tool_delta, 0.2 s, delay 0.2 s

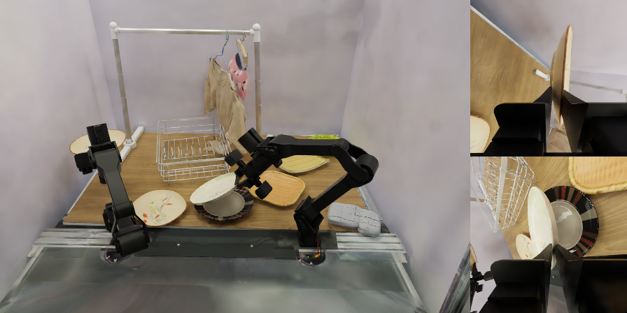R 7 693 955, -51 80 32, 68 60 -42, 3. L -462 601 1009, -40 40 83, -18 -92 36, 6. Camera 822, 0 52 85, 100 0 0

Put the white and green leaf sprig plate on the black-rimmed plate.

R501554523510500500497 L500500500500500500494
